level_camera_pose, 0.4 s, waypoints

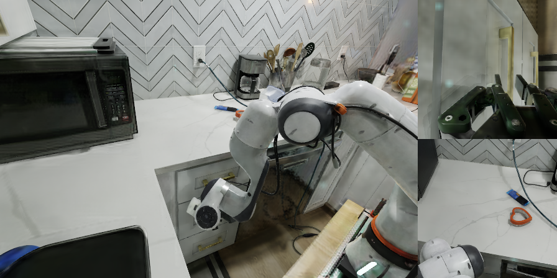R 64 809 622, 11 77 63, 35 57 -75, 28. Camera 477, 3 54 84, 100 -6 0
R516702406511577563535557425028

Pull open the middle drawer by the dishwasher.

R516715409513577563534556424029
